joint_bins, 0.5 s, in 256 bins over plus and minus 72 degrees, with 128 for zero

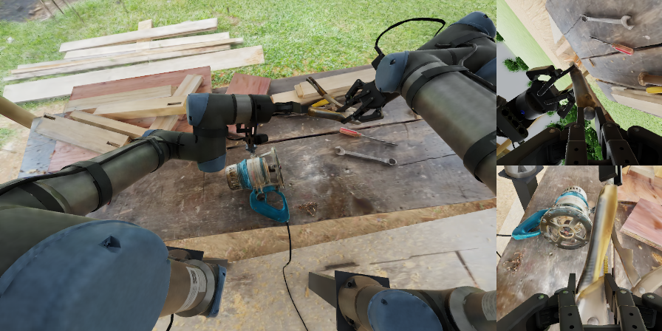R joints -84 -103 -96 -83 134 -113, 516 -198 246, -23 67 -70, 93 37 5, 33. L joints -92 -96 -127 -2 32 -193, 492 -69 294, 35 -86 -38, 44 51 -74, 14. Camera 86 -8 784, 40 14 -91, 13 -99 -9

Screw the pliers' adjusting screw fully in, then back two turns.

128 128 128 128 128 128 0 128 127 128 130 128 21 0
